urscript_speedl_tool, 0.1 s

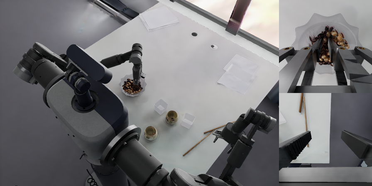R 428 1118 431, -4 100 -2, 72 1 -69, 75. L -14 1190 886, -1 100 0, -24 0 -97, 17. Camera 1240, 0 82 57, 100 0 0

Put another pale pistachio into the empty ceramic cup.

speedl(in_tool([0.000, 0.000, 0.000, 0.00, 0.00, 0.00]), a=5) # right
rq_move(0) # right
speedl(in_tool([0.002, -0.001, 0.007, 0.00, 0.00, 0.00]), a=5) # left
rq_move(188) # left
